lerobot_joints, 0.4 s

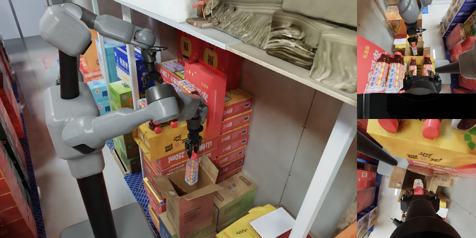R joints 63 58 -112 93 45 -21 -58, 491 -171 529, -1 3 -100, 96 29 0, 38. L joints 78 70 -52 -101 -93 20 59, 407 95 770, 3 -35 -94, -100 -9 0, 65. Camera -7 -1054 1428, 36 75 -55, 90 -43 0
{"right_j1.pos": 62.5, "right_j2.pos": 58.0, "right_j3.pos": -111.8, "right_j4.pos": 92.9, "right_j5.pos": 45.1, "right_j6.pos": -20.6, "right_j7.pos": -58.3, "right_grip.pos": 43, "left_j1.pos": 77.7, "left_j2.pos": 70.5, "left_j3.pos": -52.3, "left_j4.pos": -101.5, "left_j5.pos": -92.5, "left_j6.pos": 20.3, "left_j7.pos": 59.3, "left_grip.pos": 73}

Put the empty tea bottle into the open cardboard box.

{"right_j1.pos": 62.0, "right_j2.pos": 60.1, "right_j3.pos": -113.5, "right_j4.pos": 92.7, "right_j5.pos": 46.7, "right_j6.pos": -20.6, "right_j7.pos": -56.0, "right_grip.pos": 29, "left_j1.pos": 78.3, "left_j2.pos": 71.1, "left_j3.pos": -52.4, "left_j4.pos": -99.4, "left_j5.pos": -92.0, "left_j6.pos": 20.2, "left_j7.pos": 60.7, "left_grip.pos": 73}
